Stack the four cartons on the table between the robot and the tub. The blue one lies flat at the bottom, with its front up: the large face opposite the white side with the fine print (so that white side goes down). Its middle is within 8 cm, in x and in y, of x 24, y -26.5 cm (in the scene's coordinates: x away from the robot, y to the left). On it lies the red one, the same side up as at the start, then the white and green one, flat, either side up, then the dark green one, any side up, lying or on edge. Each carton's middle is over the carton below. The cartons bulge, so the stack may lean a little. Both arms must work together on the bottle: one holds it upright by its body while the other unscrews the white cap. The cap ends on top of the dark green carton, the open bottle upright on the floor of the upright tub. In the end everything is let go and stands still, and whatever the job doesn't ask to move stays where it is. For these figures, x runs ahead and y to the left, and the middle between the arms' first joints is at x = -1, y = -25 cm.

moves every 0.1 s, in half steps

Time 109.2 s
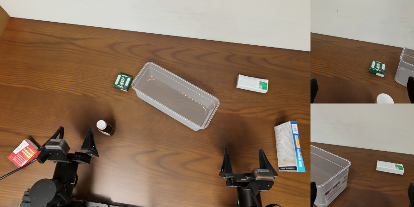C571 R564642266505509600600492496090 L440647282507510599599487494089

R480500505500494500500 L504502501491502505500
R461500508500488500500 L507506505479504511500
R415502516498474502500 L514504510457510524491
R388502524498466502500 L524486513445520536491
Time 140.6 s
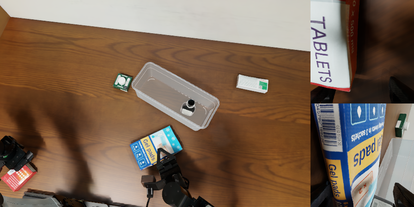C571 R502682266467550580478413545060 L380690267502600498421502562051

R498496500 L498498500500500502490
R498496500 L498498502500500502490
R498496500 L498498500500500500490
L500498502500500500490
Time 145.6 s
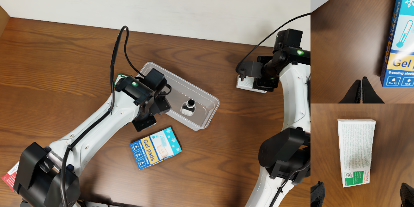C571 R598671337519595525519471594074 L485667291500600500545500411000

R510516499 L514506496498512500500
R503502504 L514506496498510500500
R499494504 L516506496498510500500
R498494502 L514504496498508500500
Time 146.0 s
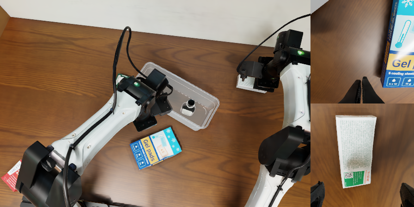C571 R600672337519595525520472594074 L486668291500600500541500409000

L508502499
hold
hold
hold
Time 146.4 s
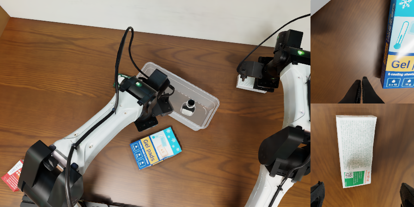C571 R600672337519595524520472594074 L487668291500600499540500408000

hold
L489500494500488500514
L478500489500478500506
L444502476500448500500
L416502464500424500500
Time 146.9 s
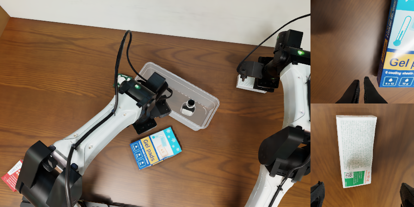C571 R600672337519595524520472594074 L483670288498600497549498413003

L393492461504402499513
L388488464506390497514
L385492458504384499514
L387498456504380499508
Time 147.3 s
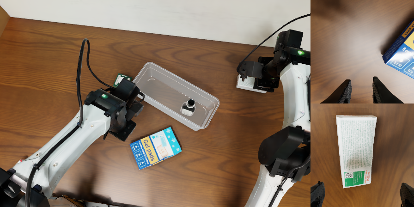C571 R600672337519595524520472594074 L466669281499600497585500448021

L388500455504380499510
L388502455504380499507
L388504455504382499511
L390506453502382500508
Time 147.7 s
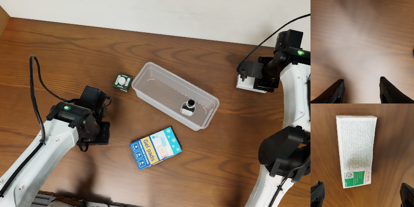C571 R599672337519595524520472594074 L449669274499600498600501504035

L390506451502384502511
L392508451502384502508
L391508447500386502511
L391510445500386502507
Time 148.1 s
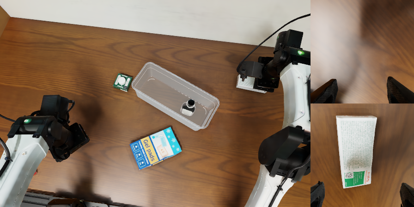C571 R599672337518595524520472594074 L432669269500600500580500560050

L393510443500388502511
L396510440498390500508
L399510442498392500511
L400512440498392500507
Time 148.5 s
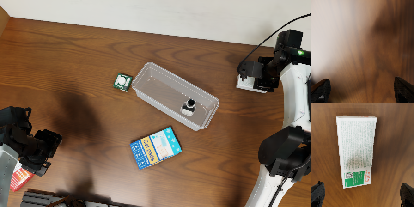C571 R599672337518595524520472594074 L414669263500600500534500594064

L402514439498392500511
L405516441496392499508
L401514448496392501511
L396508454498390502507
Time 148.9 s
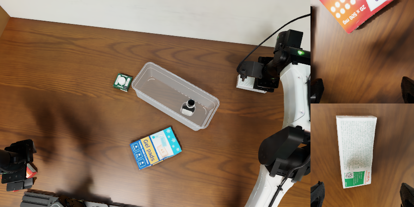C571 R599672337518595524520472594074 L398672255503600498478503598079

L393500461501392506510
L397500460501396506507
L420502467501416504506
L442500474501434504500
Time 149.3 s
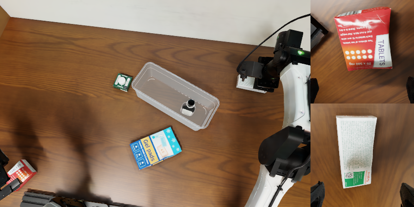C571 R599672337518595524520472594074 L383672251503600499436503577088

L467500484499458504500
L480498491501474504500
L489498492501484504500
L489498492501486504500
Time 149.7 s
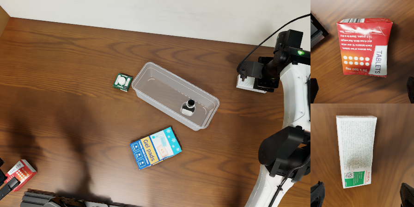C571 R599672337518595524520472594074 L381672250503600499429503570089

L489498492501488504500
L489498494501490504500
L493498493499492504500
L495498497
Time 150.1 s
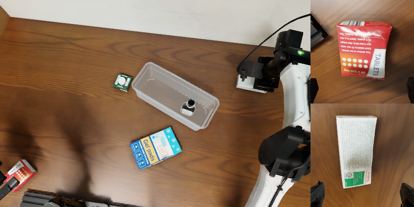C571 R599672337518595524520472594074 L380672250502600499426502567089

L497498496
L497498496
L497498496
L499498496
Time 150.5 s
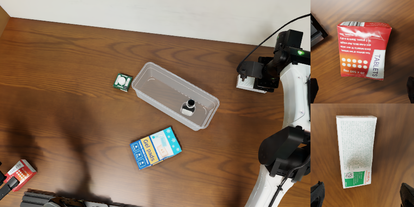C571 R599672337518595524520472594074 L380672250502600499425502566089

L499498496
hold
hold
hold
